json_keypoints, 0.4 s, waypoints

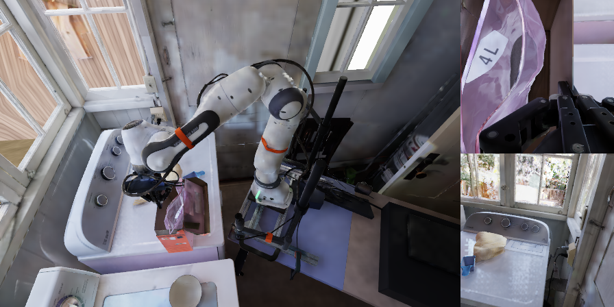R 309 409 239, -22 25 -94, 86 51 -6, 4. Camera -124 664 1041, 29 -58 -76, -90 -44 0
{"arm": {"points": [335.2, 378.9, 352.4, 298.9, 402.7, 239.9, 319.2, 414.9, 238.4]}}

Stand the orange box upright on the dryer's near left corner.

{"arm": {"points": [315.4, 288.2, 334.7, 282.6, 311.8, 221.2, 299.7, 322.2, 220.2]}}
